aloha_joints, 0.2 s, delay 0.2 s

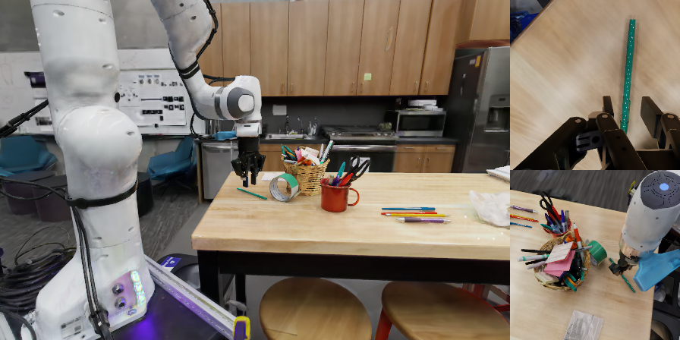R joints -11 -1 14 -143 0 144 102, 466 22 46, 0 0 -100, 99 -16 0, 34. Camera -191 -515 323, 76 59 -26, 61 -79 -1
[-0.195, -0.010, 0.246, -2.500, 0.008, 2.515, 1.772, 0.38]

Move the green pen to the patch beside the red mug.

[-0.194, 0.065, 0.243, -2.490, -0.021, 2.580, 1.797, 0.38]
